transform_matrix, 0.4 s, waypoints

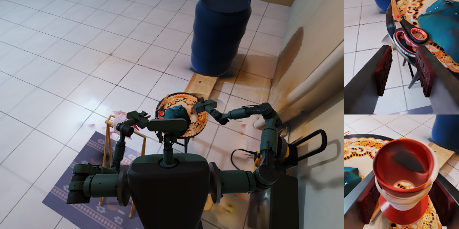R 627 -227 112, 75 23 -61, 29 -96 0, 36. L 526 163 103, 61 -50 -61, -63 -78 0, 21. Camera -110 -21 1241, 49 0 -87, -3 -100 -2
right matrix: 0.589 0.292 0.754 0.627 0.178 -0.956 0.231 -0.227 0.789 -0.002 -0.615 0.112; gripper: 0.036
left matrix: 0.478 -0.629 0.613 0.526 -0.386 -0.777 -0.497 0.163 0.789 0.001 -0.614 0.103; gripper: 0.021

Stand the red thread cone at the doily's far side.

right matrix: 0.572 0.354 0.740 0.711 0.222 -0.935 0.276 -0.158 0.789 0.006 -0.614 0.108; gripper: 0.026
left matrix: 0.478 -0.630 0.612 0.526 -0.387 -0.777 -0.497 0.163 0.789 0.000 -0.615 0.103; gripper: 0.020
